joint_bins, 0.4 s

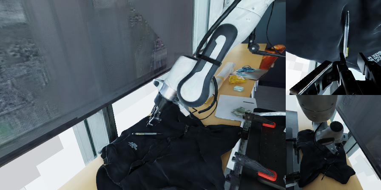R joints -17 55 21 -107 -9 186 -28, 707 90 82, 43 25 -87, -49 87 0, 27. Camera 328 571 511, 58 -70 -41, -79 -61 -9

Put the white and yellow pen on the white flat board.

131 141 126 140 127 128 127 78
